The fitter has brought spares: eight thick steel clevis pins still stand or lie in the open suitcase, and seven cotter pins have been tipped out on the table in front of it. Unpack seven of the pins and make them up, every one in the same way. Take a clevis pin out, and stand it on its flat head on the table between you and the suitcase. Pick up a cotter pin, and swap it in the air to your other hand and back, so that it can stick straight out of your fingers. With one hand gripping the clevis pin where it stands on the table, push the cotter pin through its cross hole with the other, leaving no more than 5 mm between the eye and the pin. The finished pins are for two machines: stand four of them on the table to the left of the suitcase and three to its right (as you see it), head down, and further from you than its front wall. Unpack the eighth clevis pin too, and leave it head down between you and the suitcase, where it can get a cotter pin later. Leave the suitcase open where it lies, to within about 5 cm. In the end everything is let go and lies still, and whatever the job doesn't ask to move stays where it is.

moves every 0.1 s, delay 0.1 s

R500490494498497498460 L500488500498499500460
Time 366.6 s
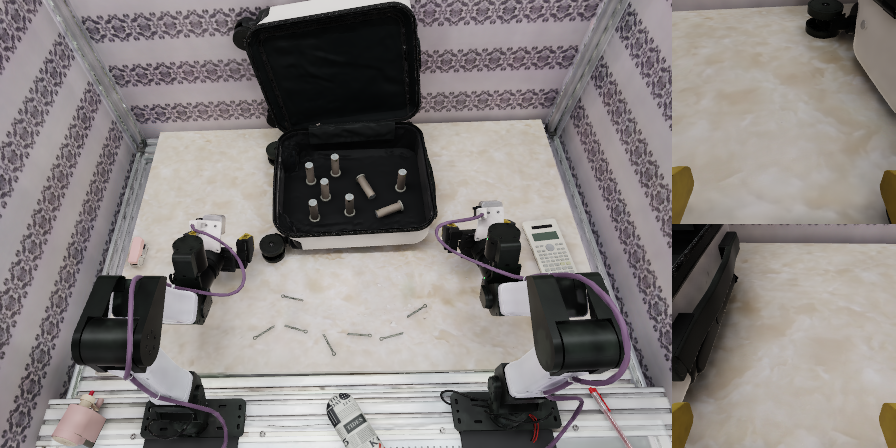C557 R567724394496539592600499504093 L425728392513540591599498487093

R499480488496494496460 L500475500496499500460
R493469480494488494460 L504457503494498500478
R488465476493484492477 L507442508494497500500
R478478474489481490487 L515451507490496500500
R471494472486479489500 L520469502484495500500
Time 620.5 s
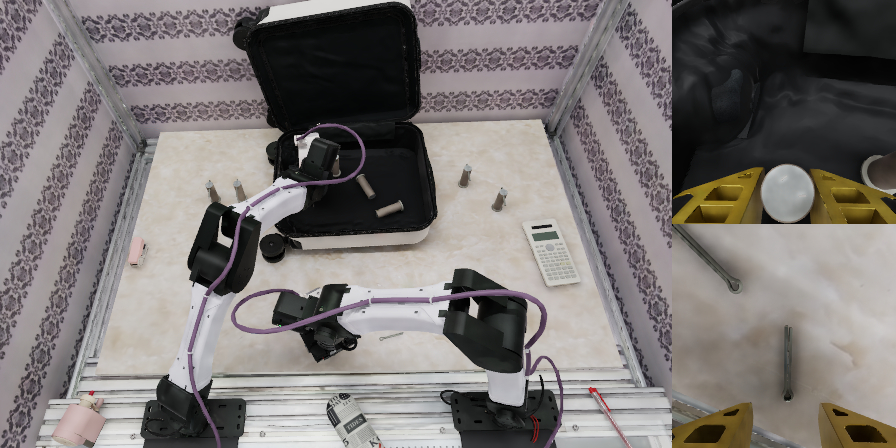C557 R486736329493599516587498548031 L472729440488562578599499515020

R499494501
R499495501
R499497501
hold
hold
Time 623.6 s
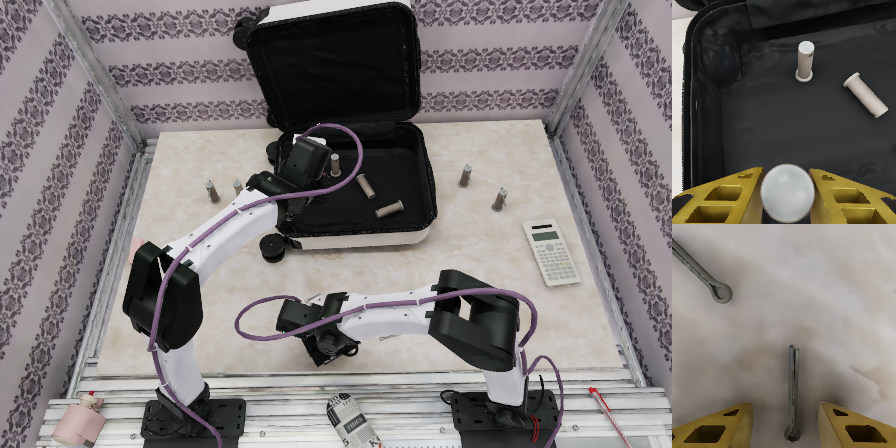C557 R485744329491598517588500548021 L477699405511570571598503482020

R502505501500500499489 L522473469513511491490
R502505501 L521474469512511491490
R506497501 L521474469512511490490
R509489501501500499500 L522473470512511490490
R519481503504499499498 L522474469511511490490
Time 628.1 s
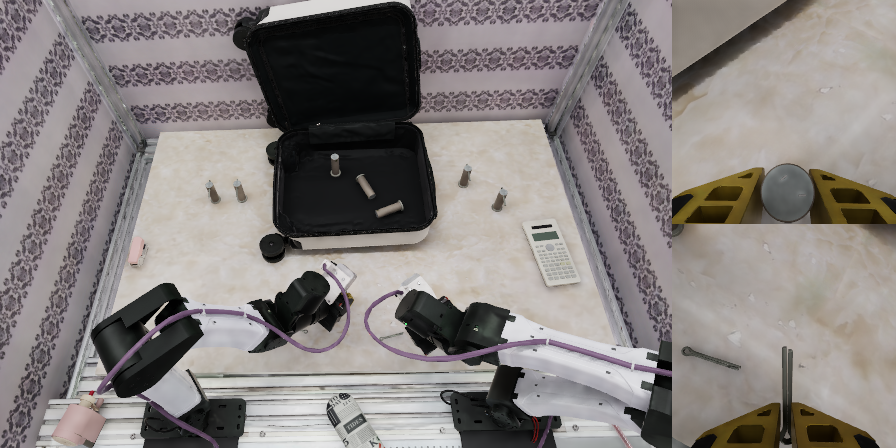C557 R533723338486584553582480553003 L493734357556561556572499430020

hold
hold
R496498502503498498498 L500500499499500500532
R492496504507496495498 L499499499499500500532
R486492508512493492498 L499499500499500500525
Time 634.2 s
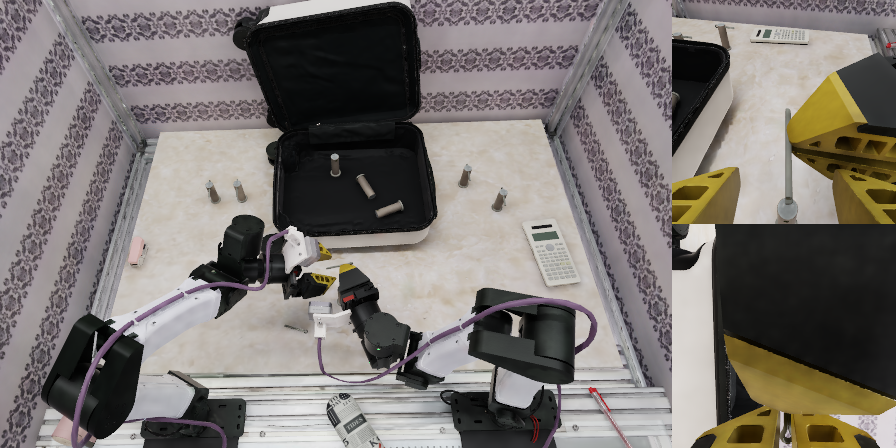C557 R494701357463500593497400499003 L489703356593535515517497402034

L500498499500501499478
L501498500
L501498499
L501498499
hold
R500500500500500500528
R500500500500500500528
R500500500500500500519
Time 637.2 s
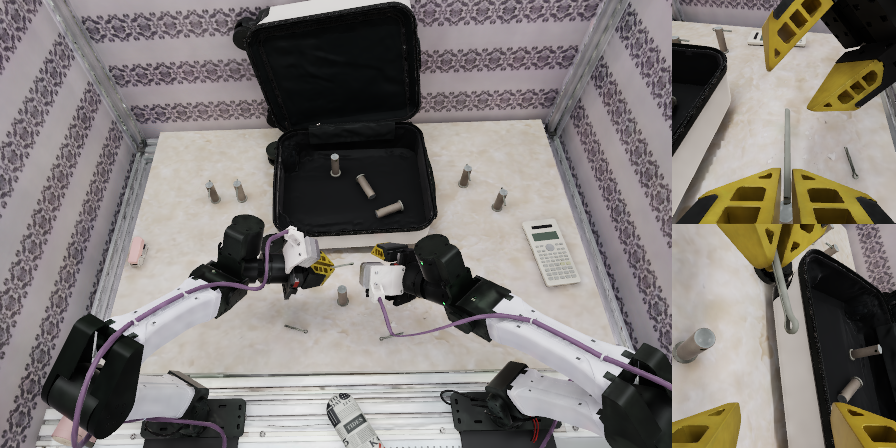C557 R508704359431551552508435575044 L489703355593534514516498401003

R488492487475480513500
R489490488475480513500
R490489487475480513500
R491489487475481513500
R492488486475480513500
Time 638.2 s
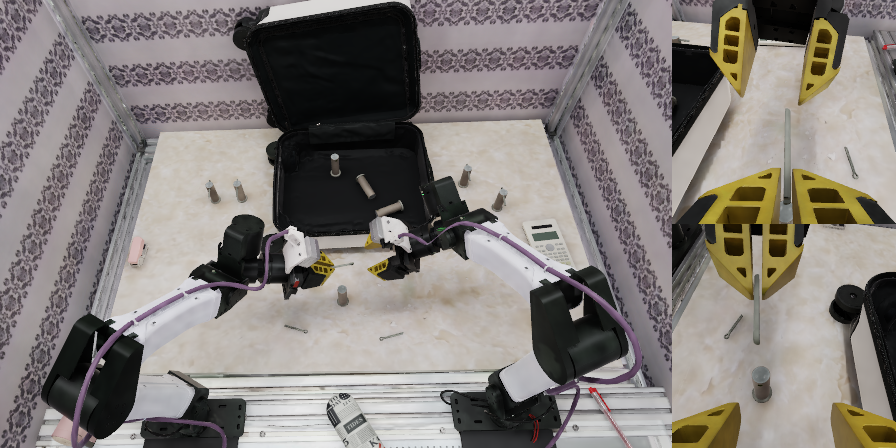C557 R505706362413549496491492599044 L489703355593534514516498401003

R487487483492491508500
R487487486495493507500
R486487488497494506500
R487489489497494506500
R487489490497495505500
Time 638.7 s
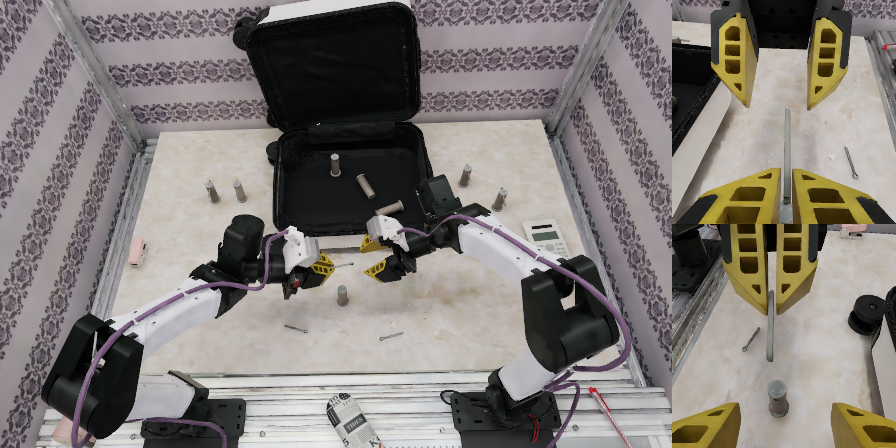C557 R503705359411545489487499599044 L489703355593534514516498401003

R486489492498495506500
R485488492499496506500
R485489493500496506500
R488490493500496505500
R491491493500496504500
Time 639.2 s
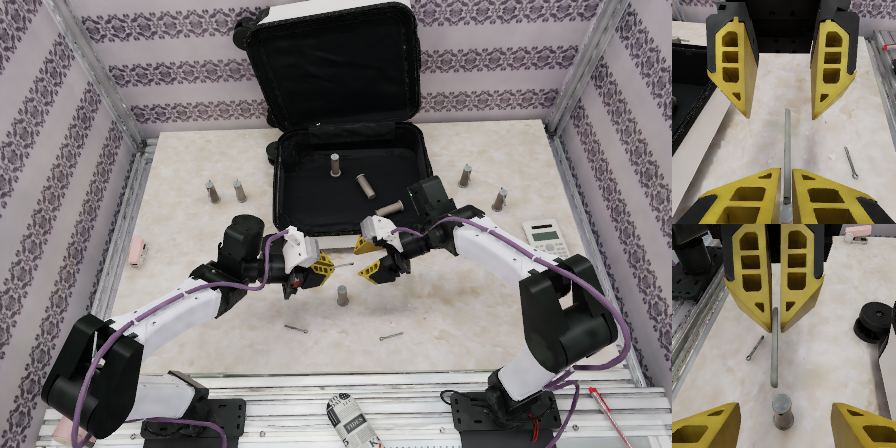C557 R500704359411544487486500599044 L489703355593534514516498401003

R493493493500496504500
R494493493500496504500
R494493493500496504500
R494493493500496504500
R495493494500496504500
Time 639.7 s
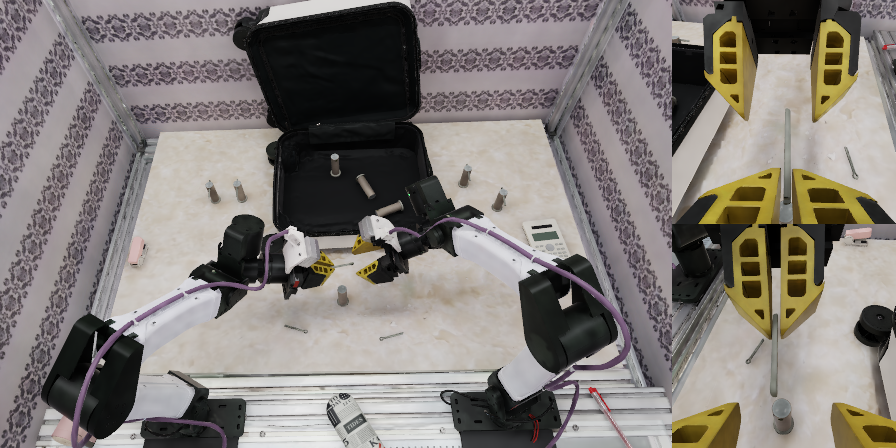C557 R499704358411543487486500599044 L489703355593534514516498401003

R497494495500497503500
R498495497500498502500
R499497498
R499498499
R500498500
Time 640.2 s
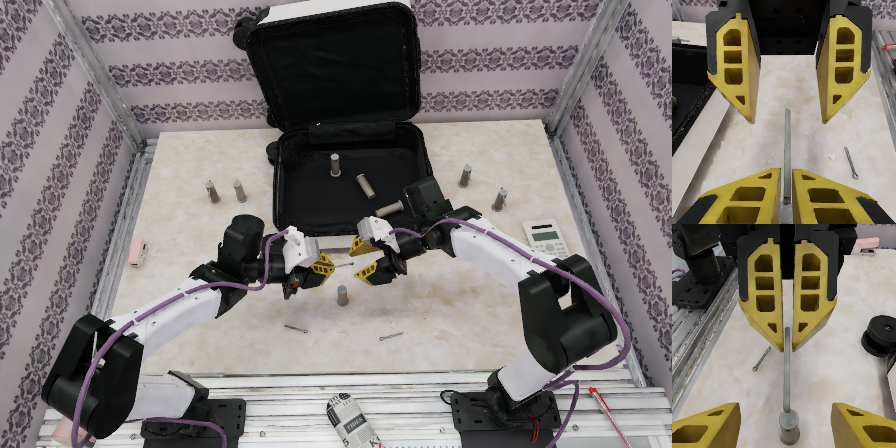C557 R498703357410541484483501599044 L489703355593534514516498401003

hold
hold
R500498501501500499478
R499497501501501498478
R499498500501501497488
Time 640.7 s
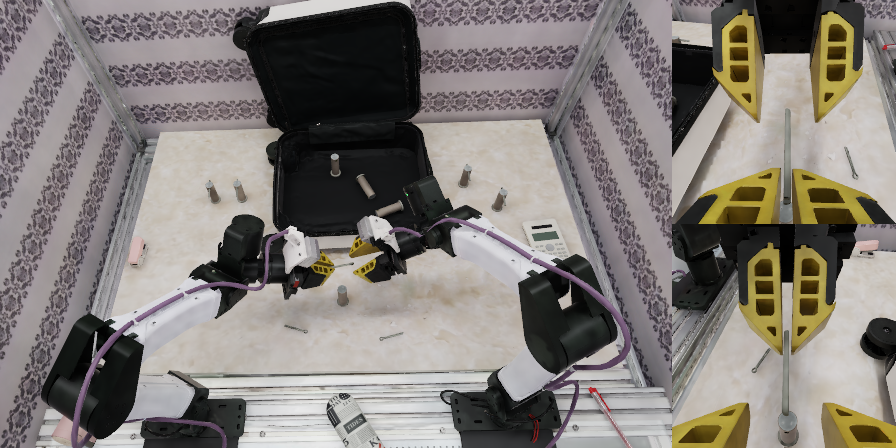C557 R497702357410540484483500598029 L489703355593534514516498401003

R500499499500502496500
R502501500500502496500
R503502501500503496500
R503502501500503496500
R503502501500503496500
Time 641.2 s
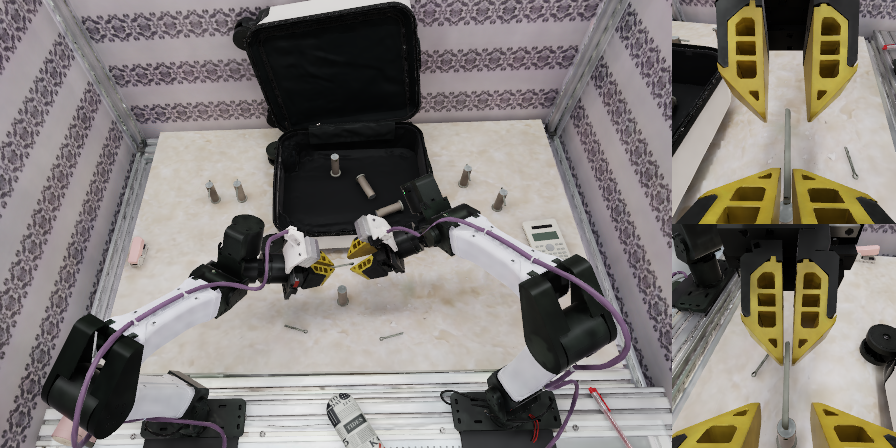C557 R496701357410540484482499598023 L489703355593534514516498401003

R503501500500502497500
R502500500
R501499500
R501498500
hold
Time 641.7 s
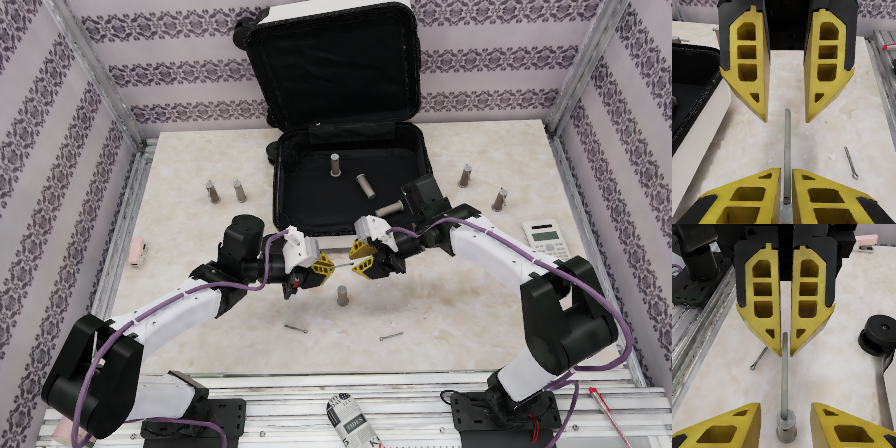C557 R497702357411543485483499599023 L489703355593534514516498401003

hold
hold
hold
R500499500500500500477
R500499500500500500477
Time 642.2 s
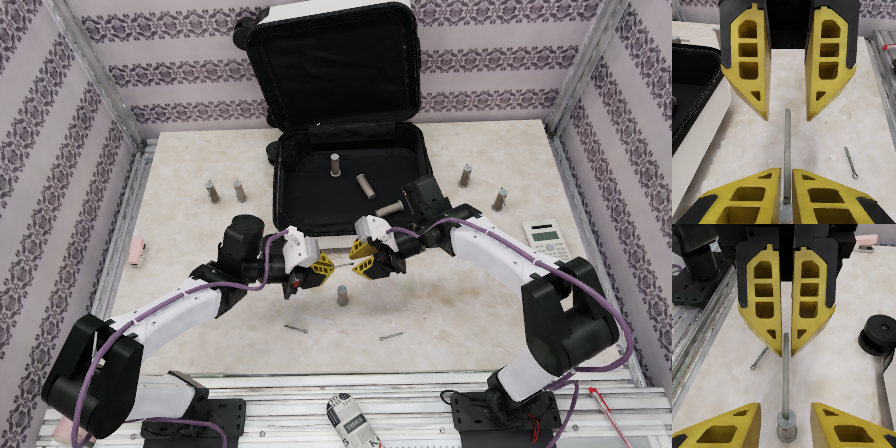C557 R497702357411543485484499599015 L489703355593534514516498401003

R500499500500500500493
hold
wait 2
L500501500500500500528
L500501500500500500528
L500501500500500500519
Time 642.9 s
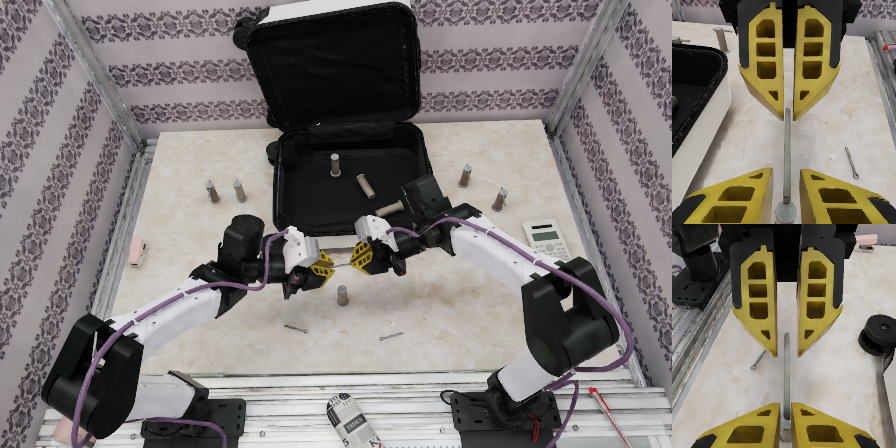C557 R497702357411543485484499599003 L489703355593534514516498401020

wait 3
L494504500500501501500
L488507500500502502500
R506503500500502501498 L484515499499505504521
R512505500500504503498 L483523496498507505521
R520513500499507504498 L489530492497509506511
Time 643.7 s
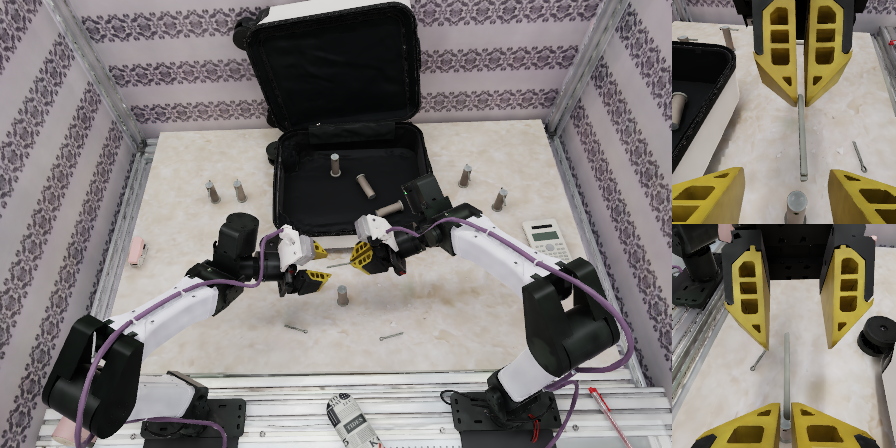C557 R497701357411543486484499599003 L486704357593535516516500401045

R525520501499509506498 L495533491496510505500
R523527502499510508498 L498531491496510504500
R518528502501510510498 L499527492497508503500
R513528503502510510498 L499521493497507503500
R511526505504510511498 L499518493498506502500
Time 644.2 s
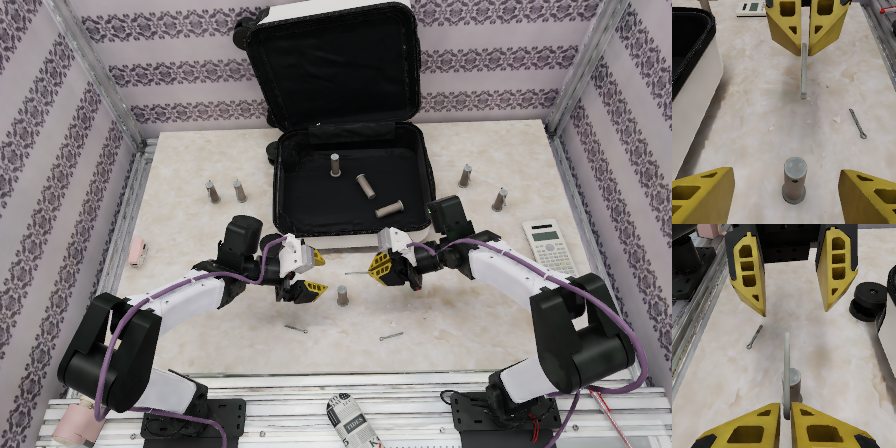C557 R507711356409540497498503600003 L484714357591540508509500400051

R509520507505509511498 L500516494497505502500
R508517507506508510498 L500514494497505501500
R506515507505506509498 L500513494497505501500
R505516505504505508498 L500512494497505501500
R505515503503504506498 L500511495497504501500
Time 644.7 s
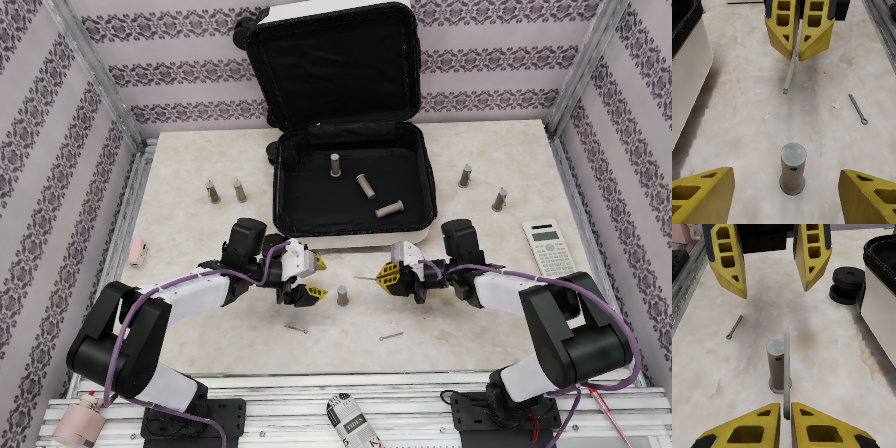C557 R510720357406533509510501599003 L484719356590543505505500400051

R505513501503504506498 L501510495497504500500
R505511500502503505498 L501507495497504500500
R506512499501503504498 L501505495497504500500
R505511499501503503498 L501502495498503499500
R506512498501503503498 L501502494497503499500
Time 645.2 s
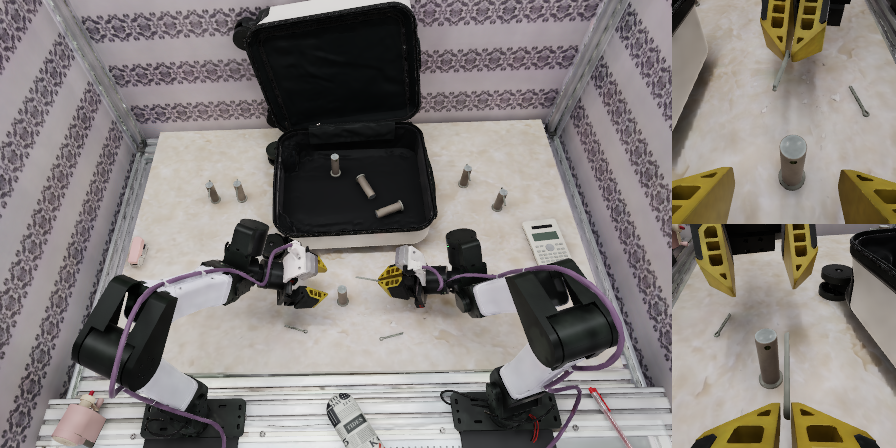C557 R511724358405528514515500599003 L484721356590544504504500400051

R506513497501503503498 L500503493497503499500
R506514498500503502498 L500503494497503499500
R505510498 L500504494497503500500
R505507498 L499504495497502500500
R505507497 L499502497
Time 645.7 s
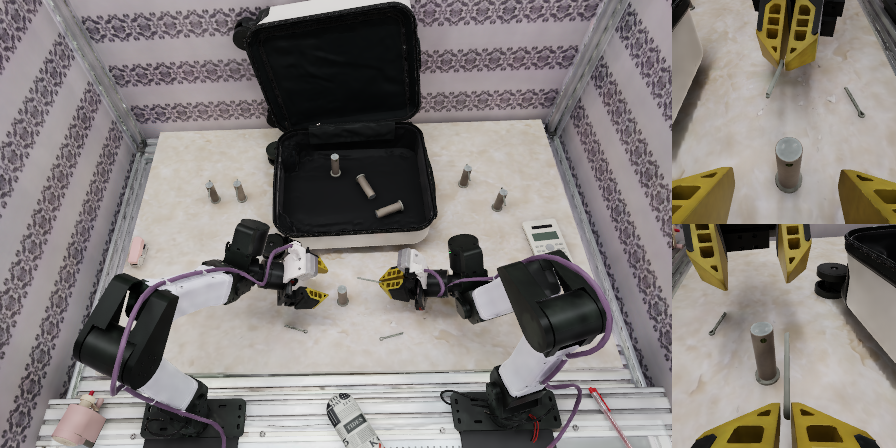C557 R512726358405526516517500599003 L485722356590543501502500400051

R505509496 L499501498
R505509496
R505510495
R503508496
R501504498
